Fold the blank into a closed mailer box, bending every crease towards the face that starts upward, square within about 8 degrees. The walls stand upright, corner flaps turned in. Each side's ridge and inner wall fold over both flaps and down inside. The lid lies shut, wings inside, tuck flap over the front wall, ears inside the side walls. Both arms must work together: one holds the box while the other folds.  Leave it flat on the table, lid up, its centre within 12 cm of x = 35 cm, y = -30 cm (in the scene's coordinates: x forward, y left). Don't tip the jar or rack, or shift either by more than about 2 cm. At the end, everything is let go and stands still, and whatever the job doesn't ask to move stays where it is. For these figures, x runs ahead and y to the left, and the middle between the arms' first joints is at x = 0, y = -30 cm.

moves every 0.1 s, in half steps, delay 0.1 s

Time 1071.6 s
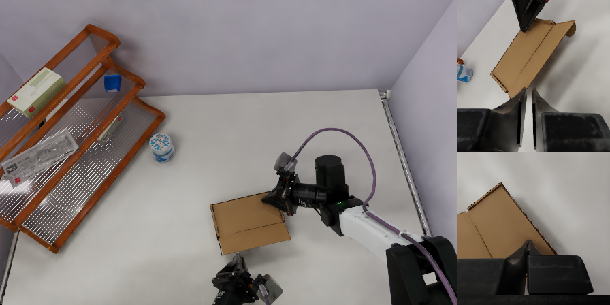C562 R524712328413543526537520591000 L510708290542526587572549451010

L510480508471482445500
L512480509471484443500
L514484509471484445500
L514484507471484445500
L512486507470484447500
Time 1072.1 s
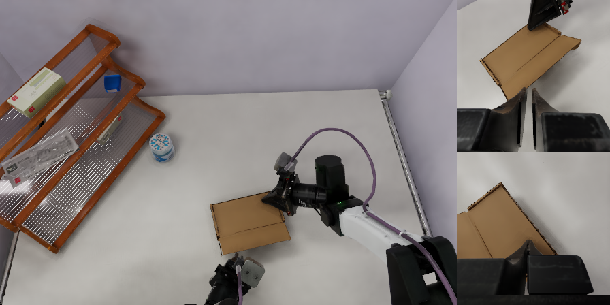C562 R524712328413543526537520591000 L509706291539528588588516456010

L512486505471486445500
L512484507471486445500
L510486504470486447495
L508492504468486448495
L504500510476490463495
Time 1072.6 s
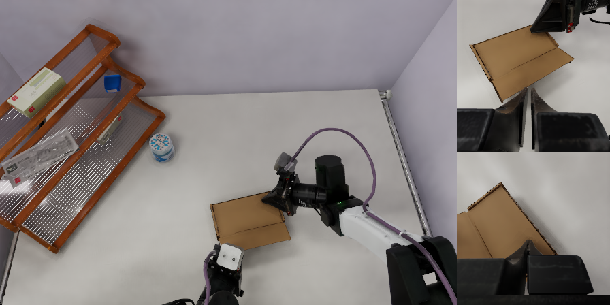C562 R524712328413543526537520591000 L510704291538530588592481466004

L501506516483496477500
L501510520490500490500
L501510514494502496500
L503510512
L503512514
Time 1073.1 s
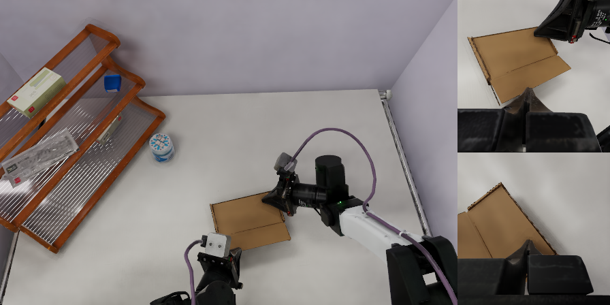C562 R524712328413543526537520591000 L509703294538532587590466473000

L501512518
L501512520
L503514514
L506514508500506502500
L506516504500506504500
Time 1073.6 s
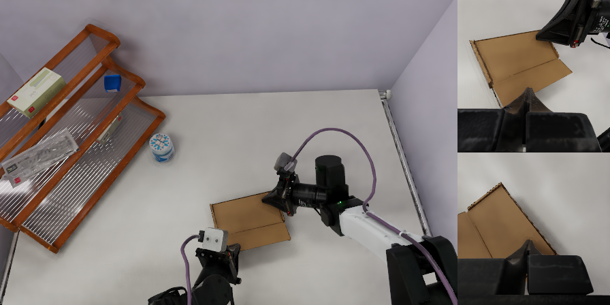C562 R524712328413543526537520591000 L508703296538532587590464474000

L506518504500506504500
L504518504500504506500
L504518504500504506500
L502516504500504506500
L502508504
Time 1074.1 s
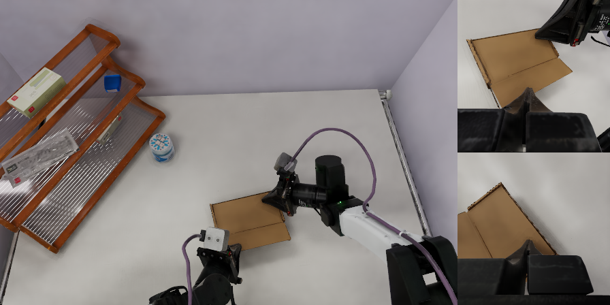C562 R524712328413543526537520591000 L509705296539532586590465473000

hold
hold
hold
hold
hold
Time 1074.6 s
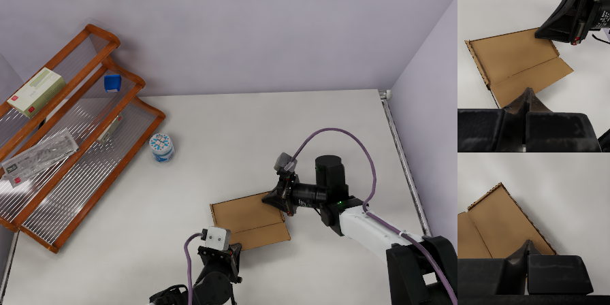C562 R524712328413543526537520591000 L509705297540532586590466472000

L498504502
L498508506
L496512510500502500500
L495512512
L497510512500504500500
L502508510
L504508506
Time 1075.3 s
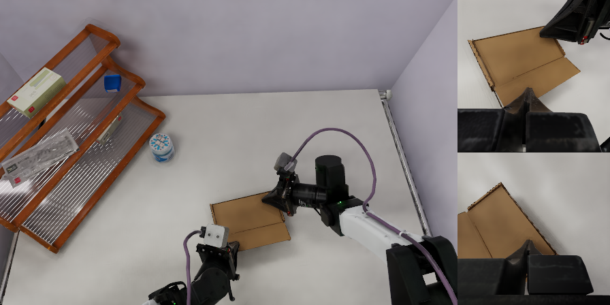C562 R524712328413543526537520591000 L508708299539533586590467472000

L502510502
L502510500
L502510502
L504510502
L502510502
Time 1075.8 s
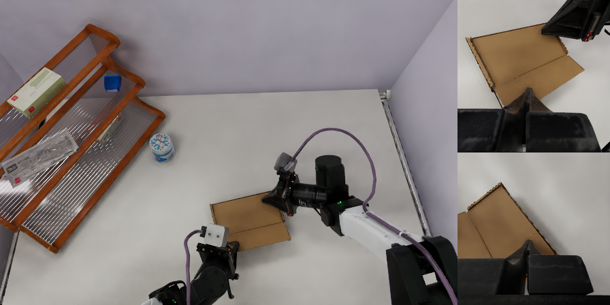C562 R524712328413543526537520591000 L508711299540533585590467471000

L502508502
L502504502
L502504502
L502504502
L500506502
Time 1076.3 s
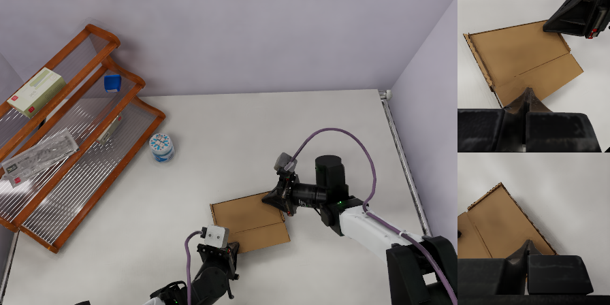C562 R524712328413543526537520591000 L508713299540533585590467471000

L500506502
L500506502
L502506502
L502508502
L500508502
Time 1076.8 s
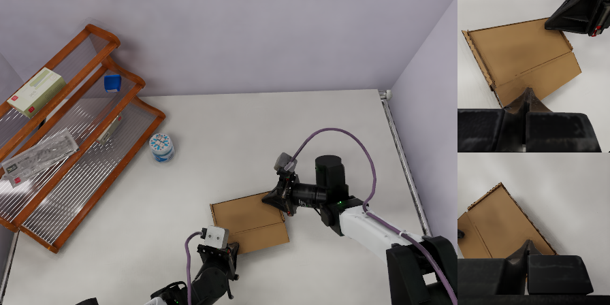C562 R524712328413543526537520591000 L508715299540533585590467471000

L500508502
L500506502
L502504502
L502506502
hold
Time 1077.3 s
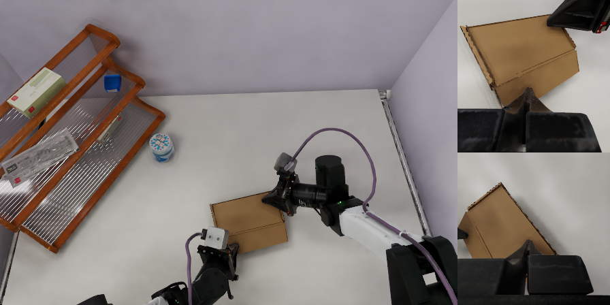C562 R524712328413543526537520591000 L508717299540533585590467471000

hold
hold
L500496500
hold
hold
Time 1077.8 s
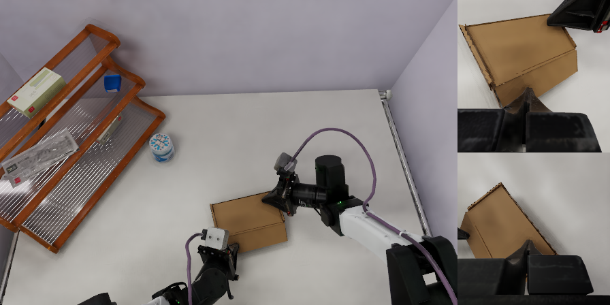C562 R524712328413543526537520591000 L508717299540533585589466471000

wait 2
L502498504502496504500
L506502506504492508500
L508504508503488514500
L512504511505484518500
L513500513507482520500
L511500513507480520500
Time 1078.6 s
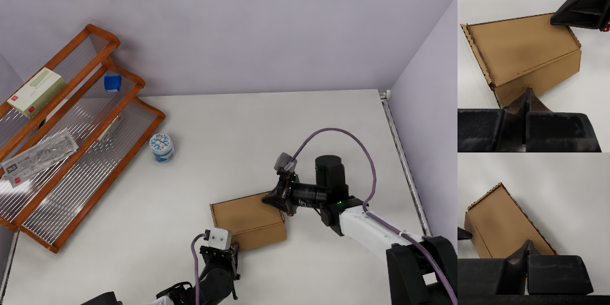C562 R524712328413543526537520591000 L509718300536533587592471473000

L505504514507478524500
L503504514505476526500
L505504512505476526500
L503504512505476526500
L502506510505474526500
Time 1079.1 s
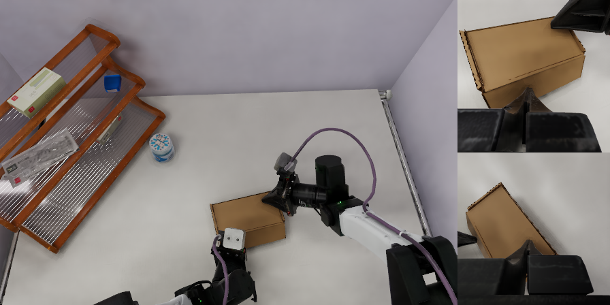C562 R524712328413543526537520591000 L512719302524534591597482481000

L500506510503474528500
L498504508503478520500
L496502508503484514500
L492504506502488508500
L496502508502490506500
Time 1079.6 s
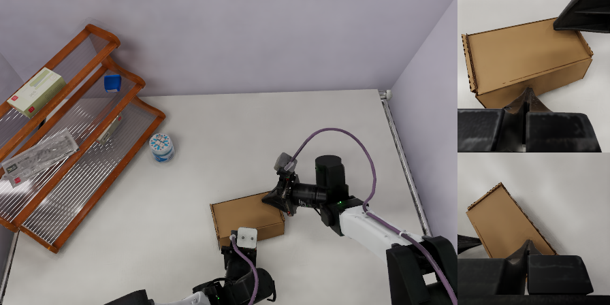C562 R524712328413543526537520591000 L513720304512534593599493489000

L502498510502492504500
L505496512502492502500
L506494508502494502500
L504494508502494502500
L500494506502494502500
